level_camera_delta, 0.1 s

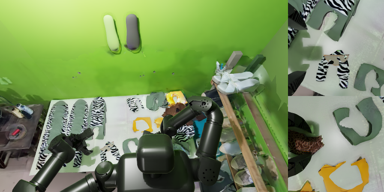R 69 1192 346, -21 97 15, 22 -10 97, 53. L -388 1121 298, 23 97 13, 52 0 -85, 94. Camera 1233, -1 84 54, 100 1 0

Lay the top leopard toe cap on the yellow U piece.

R498506502500500500499 L500500500500500500500
